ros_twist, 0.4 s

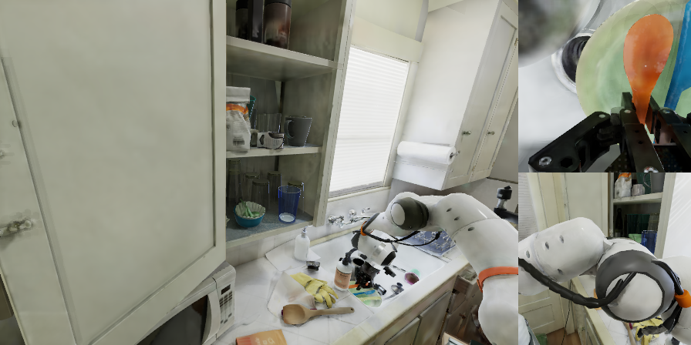R 411 -486 93, 27 13 -95, -80 58 -15, 15. Camera 225 563 943, 64 -72 -26, -74 -67 5

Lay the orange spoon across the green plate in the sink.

twist: {linear: {x: 0.001, y: 0.000, z: 0.000}, angular: {x: 0.00, y: 0.00, z: 0.00}}
gripper: {position: 0.000}
